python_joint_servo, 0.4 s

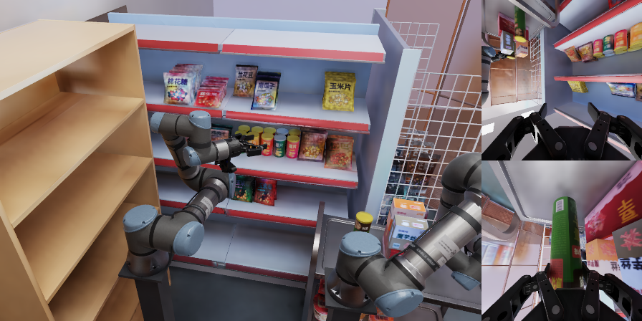R joints -147 -142 -118 32 144 135, 385 -803 232, 89 11 -44, -15 99 -5, 67. L joints -97 -190 125 -303 -50 5, 401 4 559, 68 -73 -11, 73 68 0, 88. Camera -843 -132 1272, 83 14 -54, 17 -99 0
right.servo_j([-2.564, -2.476, -2.063, 0.558, 2.516, 2.350])
right.gripper.move(0.067)
left.servo_j([-1.684, -3.319, 2.190, -5.289, -0.866, 0.079])
left.gripper.move(0.088)

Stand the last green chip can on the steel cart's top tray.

right.servo_j([-2.575, -2.524, -2.034, 0.557, 2.528, 2.365])
right.gripper.move(0.028)
left.gripper.move(0.087)
